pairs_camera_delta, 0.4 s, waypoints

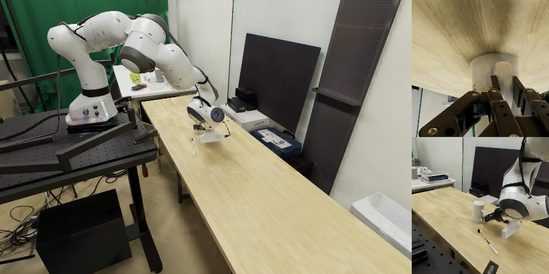R -20 -49 1368, -21 15 97, -97 11 -23, 18. Camera 685, 0 -87 -49

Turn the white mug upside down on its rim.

position x=+11 y=+1 z=+0 rotation rx=+2.3 ry=+0.7 rz=-0.5 grip=-17
